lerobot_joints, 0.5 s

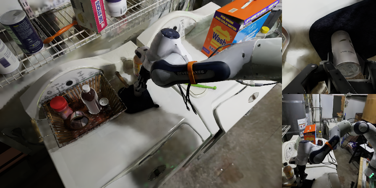R joints 1 48 42 -89 -20 139 -41, 597 465 80, 3 35 -94, -100 9 0, 40. Camera 70 474 813, 55 -2 -84, -5 -100 -1
{"j1.pos": 0.6, "j2.pos": 48.3, "j3.pos": 41.9, "j4.pos": -89.4, "j5.pos": -20.2, "j6.pos": 139.5, "j7.pos": -41.3, "grip.pos": 49}

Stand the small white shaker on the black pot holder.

{"j1.pos": 0.4, "j2.pos": 47.9, "j3.pos": 42.0, "j4.pos": -90.0, "j5.pos": -19.8, "j6.pos": 139.7, "j7.pos": -41.3, "grip.pos": 83}
